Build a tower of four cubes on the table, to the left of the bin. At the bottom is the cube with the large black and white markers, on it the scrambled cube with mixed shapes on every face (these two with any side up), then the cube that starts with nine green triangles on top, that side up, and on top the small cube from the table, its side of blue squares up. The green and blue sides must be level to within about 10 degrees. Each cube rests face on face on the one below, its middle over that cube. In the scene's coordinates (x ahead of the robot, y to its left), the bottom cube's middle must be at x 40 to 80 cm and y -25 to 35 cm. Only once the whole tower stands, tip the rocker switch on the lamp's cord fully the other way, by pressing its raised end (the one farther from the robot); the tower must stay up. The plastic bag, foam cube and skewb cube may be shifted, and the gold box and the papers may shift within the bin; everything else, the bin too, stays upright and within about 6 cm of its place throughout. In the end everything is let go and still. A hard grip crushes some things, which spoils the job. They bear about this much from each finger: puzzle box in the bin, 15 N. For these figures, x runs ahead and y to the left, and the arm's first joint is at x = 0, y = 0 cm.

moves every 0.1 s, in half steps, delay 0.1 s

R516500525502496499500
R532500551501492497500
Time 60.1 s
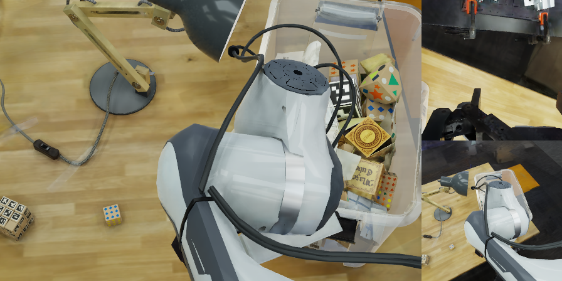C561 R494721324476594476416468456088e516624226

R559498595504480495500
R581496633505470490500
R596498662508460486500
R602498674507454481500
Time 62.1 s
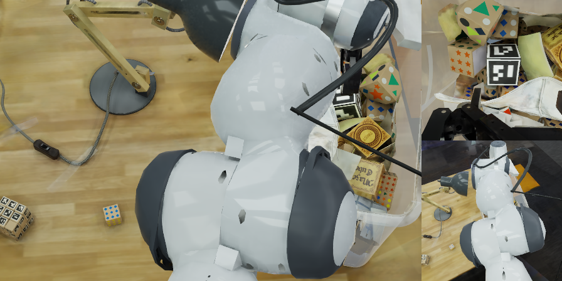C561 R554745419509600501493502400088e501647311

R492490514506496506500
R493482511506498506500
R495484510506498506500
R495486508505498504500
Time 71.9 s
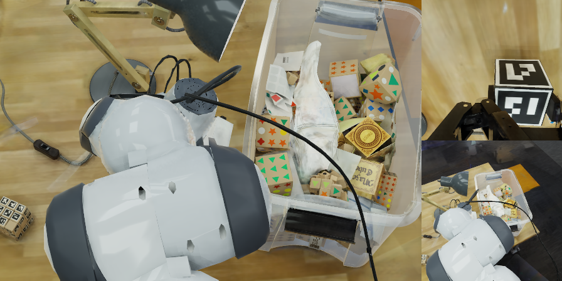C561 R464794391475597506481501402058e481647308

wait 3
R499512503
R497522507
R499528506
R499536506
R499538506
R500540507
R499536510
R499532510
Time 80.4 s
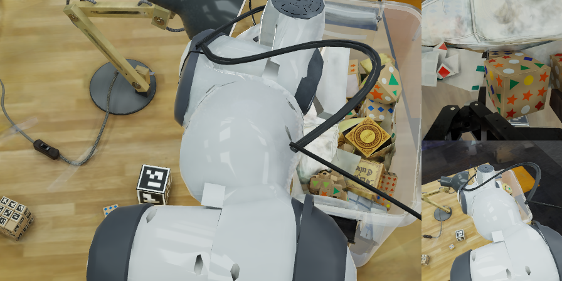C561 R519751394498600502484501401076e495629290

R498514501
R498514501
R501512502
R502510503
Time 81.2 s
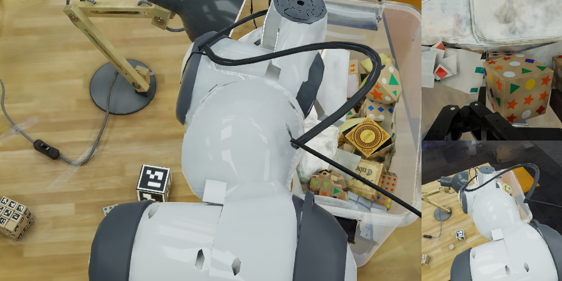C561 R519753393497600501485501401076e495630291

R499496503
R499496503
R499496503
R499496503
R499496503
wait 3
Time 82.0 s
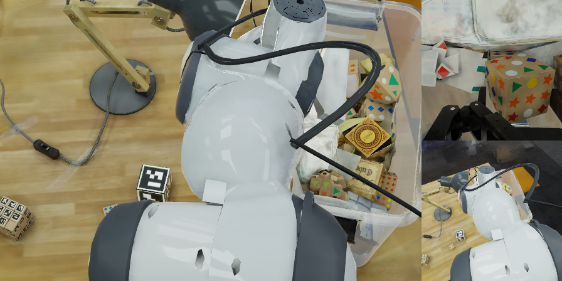C561 R519753394497600502485502401076e495630291

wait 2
R499500498498500501460
R499500498498500501460
R499500498498500501460
R501498502500500500460
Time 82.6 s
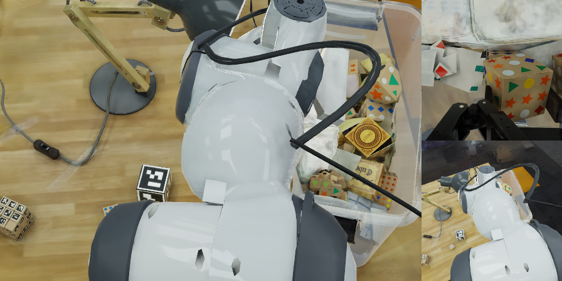C561 R518753394496600501485501401064e495630291

R501500502500500500460
R501500502500500500460
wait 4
R502484492
R500466481
R502424480500504500490
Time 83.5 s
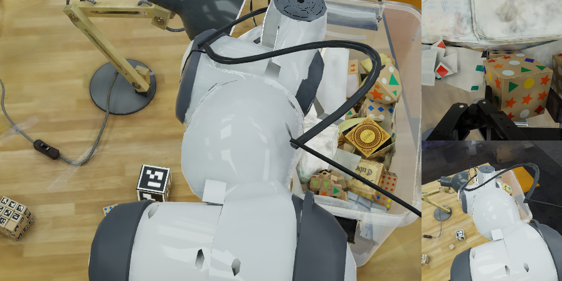C561 R518752394496600501485501401064e495629289

R502384477500508500490
R509346466496534500490
R513326452493560500490
R513338438491578501490
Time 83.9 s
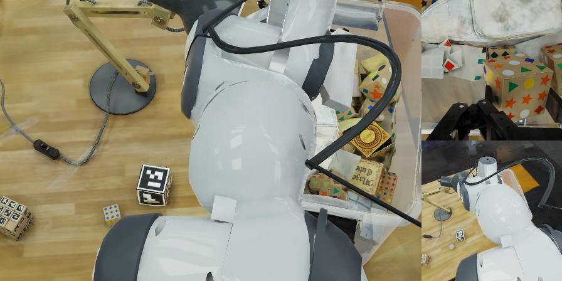C561 R519736393494600500473498404064e497626283

R511356427492586503490
R486392429492588503490
R462418432492588503490
R434448447493588504490
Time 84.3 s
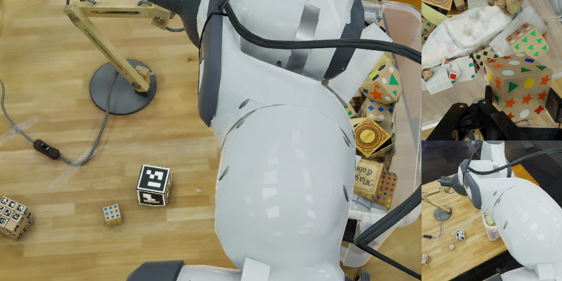C561 R519716385490599499434492425064e501622271

R416472456493588504490
R408498466494590506490
R406514474494590506490
R411530485500590507490
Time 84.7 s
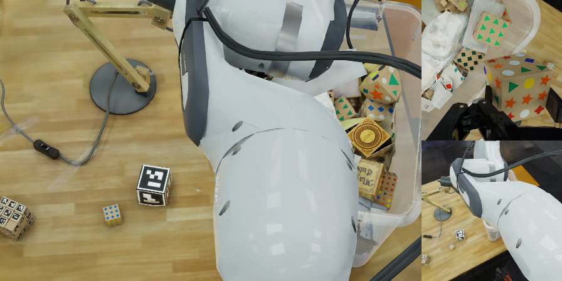C561 R506713383486599500408487462064e502620266

R412538491502590511490
R414546495505592511490
R420548496506592513490
R421550498507592512490
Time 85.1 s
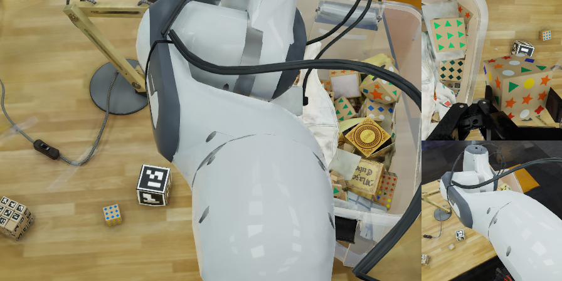C561 R495718385484599506401484501064e501620265

R423552498509592511490
R426554502509592511490
R427558503511592510490
R432564507511590510490
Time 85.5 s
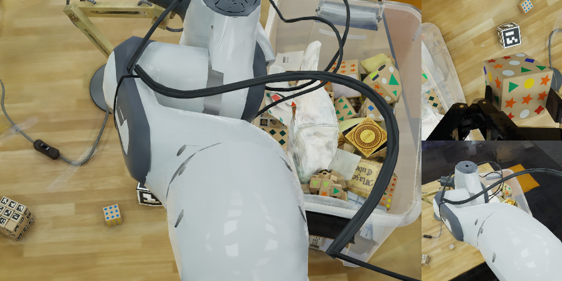C561 R484726387484597517413479545064e499620265

R436572511511590507490
R443582514511588503490
R447590517513588501490
R452590514512582500490
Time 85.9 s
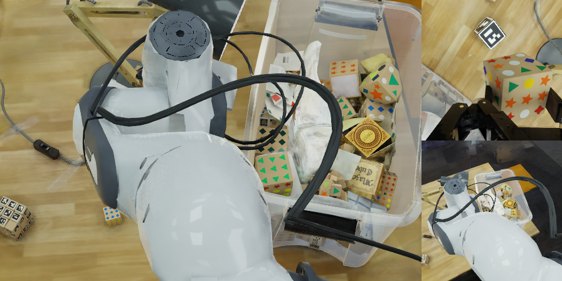C561 R474736390491596527444473578064e495621269

R463572509512562500490
R467570507512558500490
R474550504510542501490
R477562505512548500490
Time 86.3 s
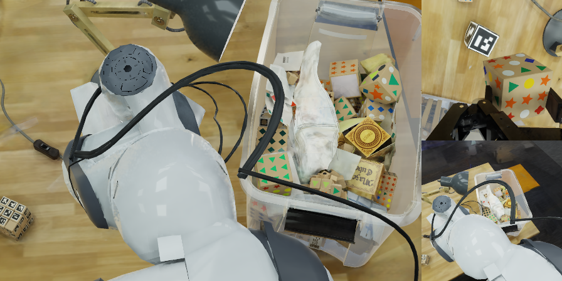C561 R468750391503595532477470593064e489624278

R483550506510538501490
R479572508512550500490
R482558509510538501490
R484586508511544498490
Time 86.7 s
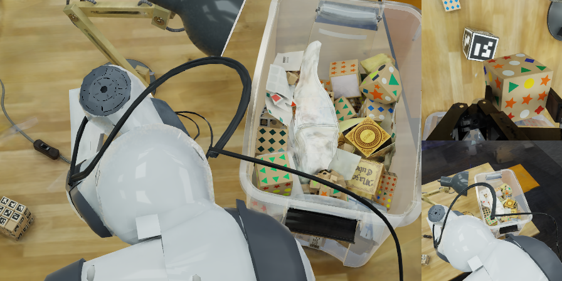C561 R467759392511594533500467594064e484628284

R486612508512548497490
R492614498510536496490
R491608489508520497490
R493570493506506499490
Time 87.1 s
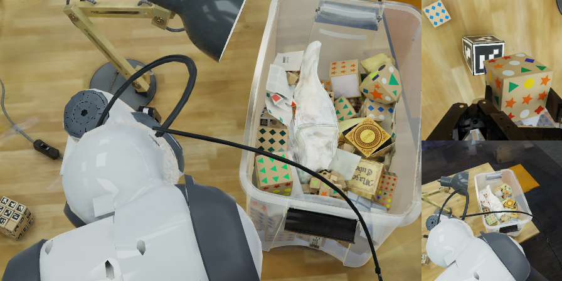C561 R466773391518593532518465592064e476633291

R495532496507500500490e465520508
R496502500507498500490e482504494
R492488498506498501490
R489488493
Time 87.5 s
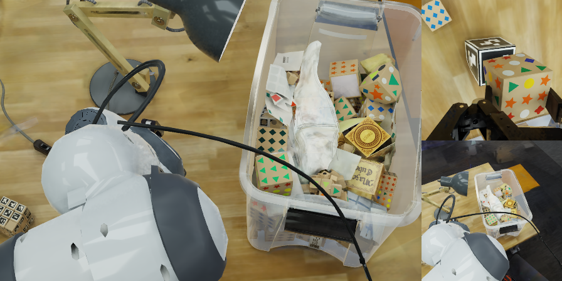C561 R467780391521592533519463591064e470638295

R487492491
R491492489
R495494489
R499496487
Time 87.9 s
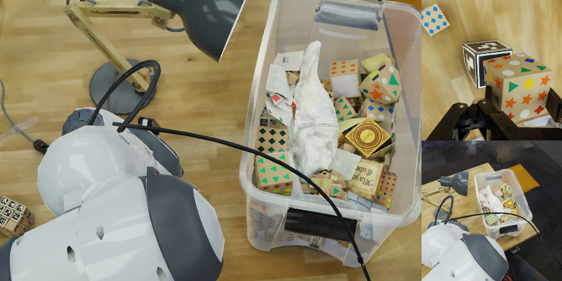C561 R465779392520592534519462591064e469638294

R501496487
R503496489
R503494493
R501494497
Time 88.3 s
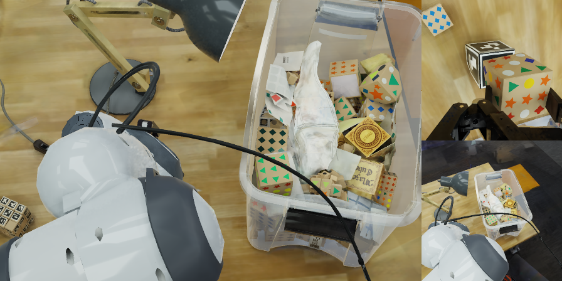C561 R466779391520592534519462591064e469638294

R500496500
hold
hold
hold
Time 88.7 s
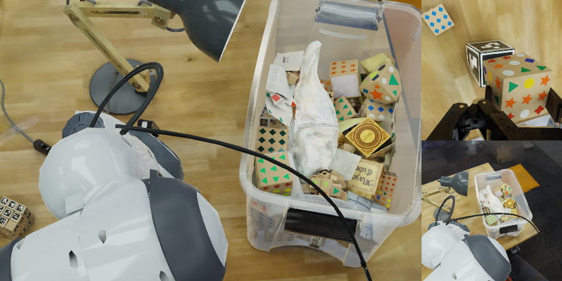C561 R466779390519592534519462591064e470637293

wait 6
R501514506497498499490
R499526510496496500490
R500532512496496500490
R501538513496496500490
R498536515
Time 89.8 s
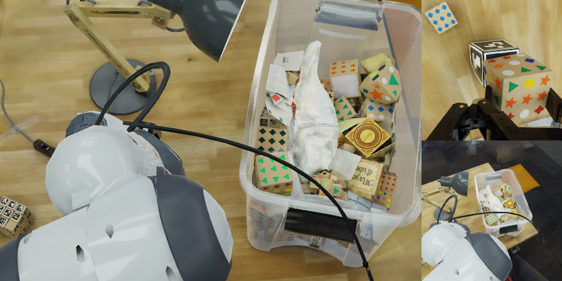C561 R467781389518593532518464592064e471638295

R493534516
R491528515e470526516
R491524515e468524513
R491520515
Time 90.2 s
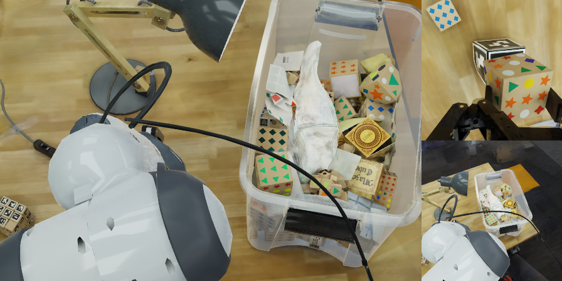C561 R467783389518593531518466592064e471639296

R492514514
R493512516
R496510517
R496510517
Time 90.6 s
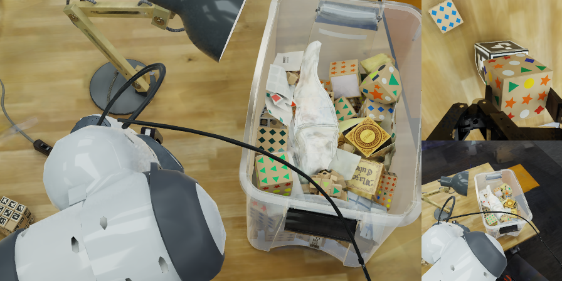C561 R466784389518593531517466592064e469640297

R497510514
R496508512
R497504507
R498502504
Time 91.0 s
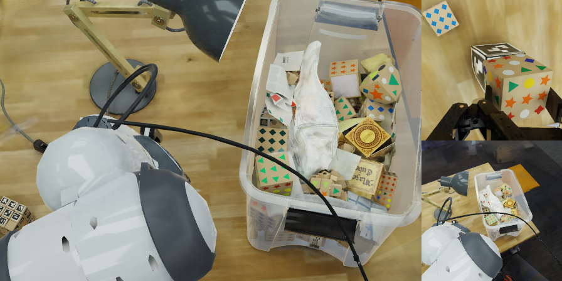C561 R466785391518593532517465592064e467641297

hold
hold
hold
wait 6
R502502499500500500524
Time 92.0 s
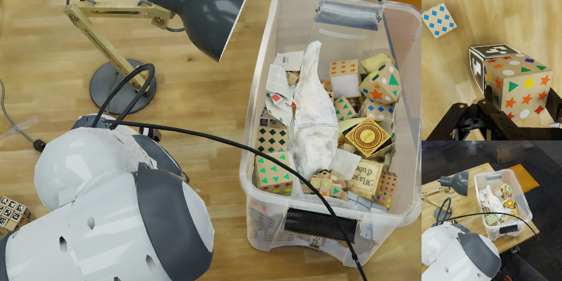C561 R466785391518593533517465592063e467642297

R502500499500500500524
R502500499500500500524
R502498499500500500519
R498466485500500500507
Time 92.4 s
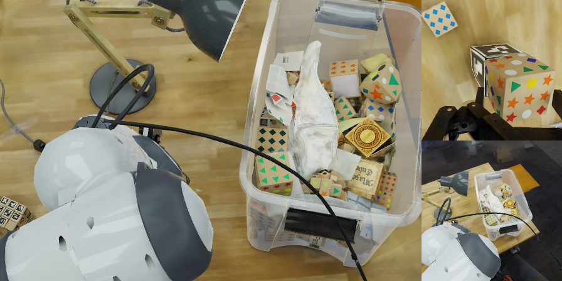C561 R466786391518593532517465592087e467642297

R496434472
R498394463498480501500
R501360452495458503500
R512350448492436503500
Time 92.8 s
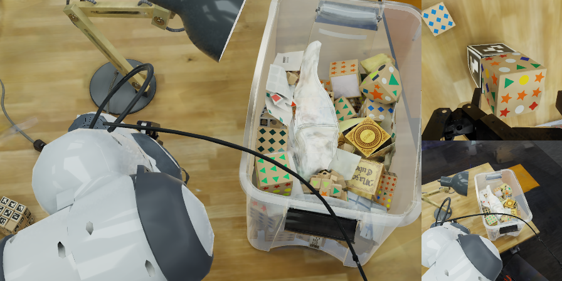C561 R465779391516593534510464593087e471638294

R523356446490424504500
R523390450492440503500
R522410456492442503500
R511436460494456501500
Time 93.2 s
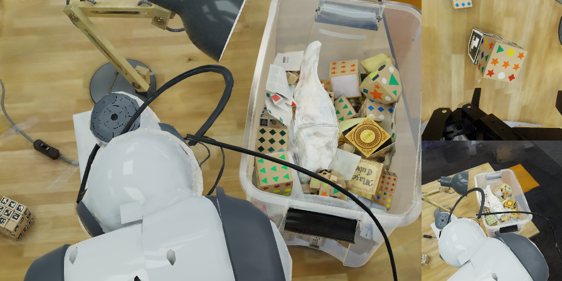C561 R468765389505594535483467593087e483629286

R508440464493448500500
R506448468493456500500
R514440470493448500488
R513444471494456499488
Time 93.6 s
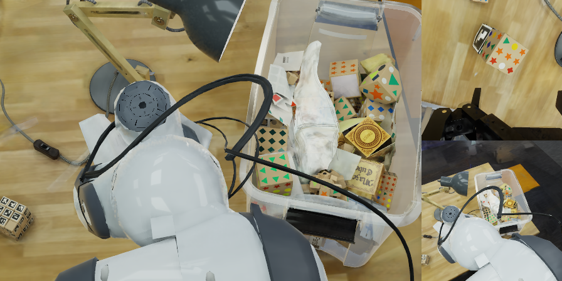C561 R471758387496595532459470586087e489625281

R519434469494442499488
R522426467493430497500
R525418468492416498500
R528410473493410497500
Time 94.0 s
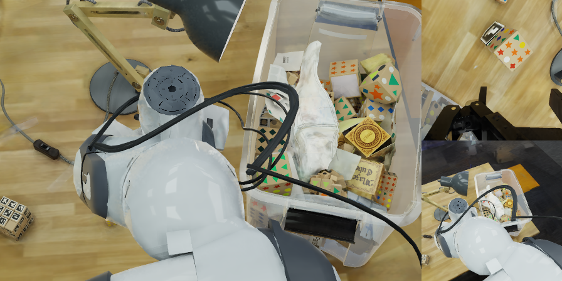C561 R474754386490596527437473573075e492624277

R528408478494408499500
R528412480496408498500
R529418479495408496500
R531422481495408496500
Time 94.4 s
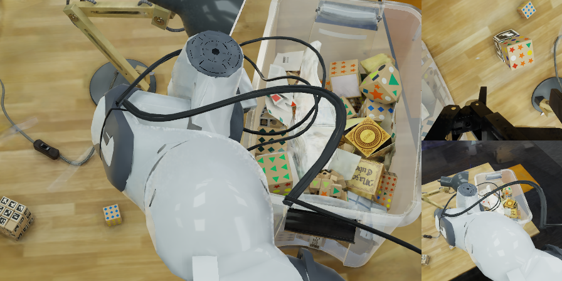C561 R480744384482597517410477537075e495622272

R531426481497408495500
R536426482497410495500
R540428482497410492500
R549430481499408491500
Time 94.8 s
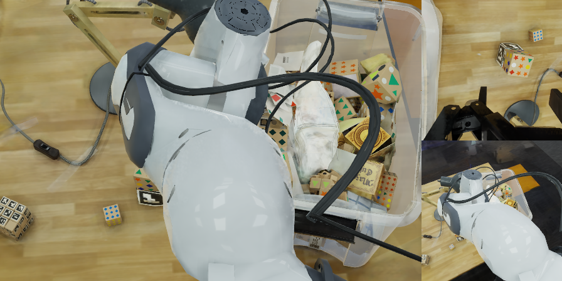C561 R485735383478597504403478488075e497622271

R556434479500408488500
R563440480501408487500
R567446479500408486500
R574452479501408487500
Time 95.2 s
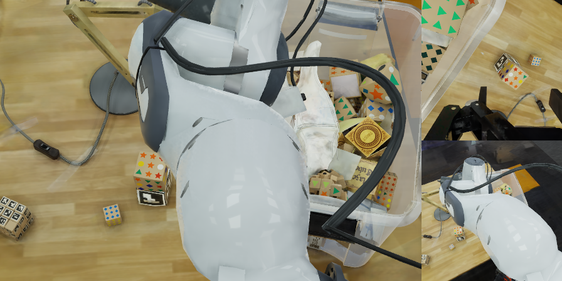C561 R491729382480598497416482449075e498622271

R577458480501408487500
R585470482503410486500
R591480483503410486500
R594494481504410488500
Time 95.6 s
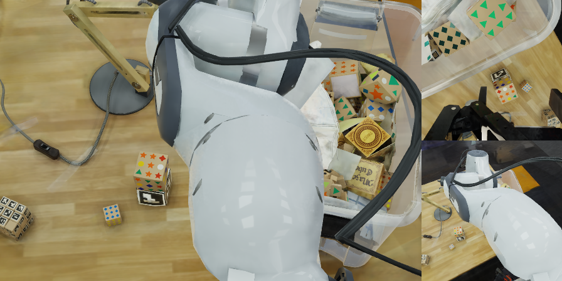C561 R502725381487599493452488413075e499622271

R598504479503408489500
R598528476503410489500
R596548476505410490500
R568564469504436491500
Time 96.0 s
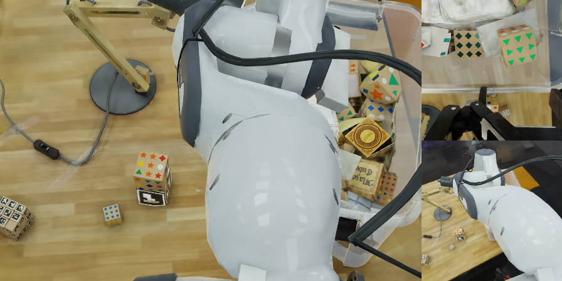C561 R515729379493599492497492400075e500622272

R539572461502460492500
R518548465500480493500
R509522473500488493500
R508498483500492493500
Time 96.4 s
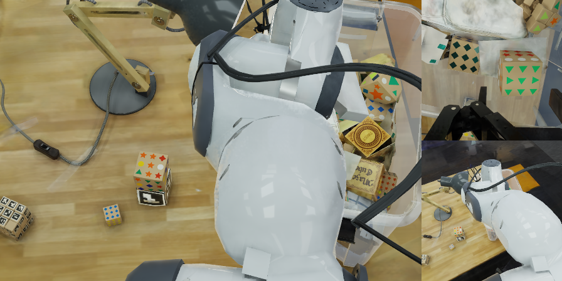C561 R519739376495600492512493401075e501622274

R509488487500494493500
R507486489501494494500
R507486489501496494500
R504486491
